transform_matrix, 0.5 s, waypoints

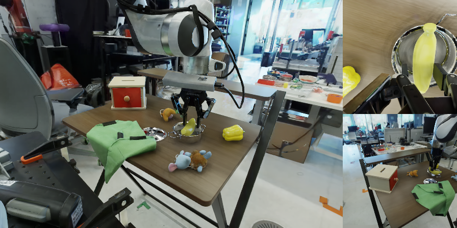R 689 9 47, 3 0 -100, -41 91 -1, 41. Camera 236 -346 325, 65 65 -40, 71 -70 3
matrix: -0.912 -0.409 0.028 0.689 -0.410 0.912 -0.002 0.009 -0.024 -0.013 -1.000 0.047; gripper: 0.041

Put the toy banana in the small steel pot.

matrix: -0.913 -0.407 -0.001 0.676 -0.407 0.913 -0.001 0.010 0.001 0.000 -1.000 0.129; gripper: 0.089
